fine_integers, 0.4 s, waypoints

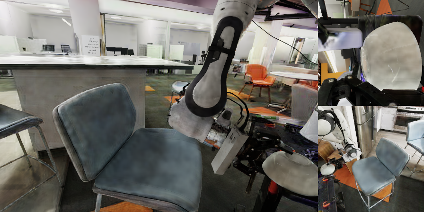R 190 212 198, -97 0 -26, 26 -1 -97, 89. Camera 400 668 485, 32 -88 -34, -93 -36 5
19006,21215,19811,-14045,-13989,10808,8880

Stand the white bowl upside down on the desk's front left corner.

22866,21216,19001,-14041,-14000,10807,8880
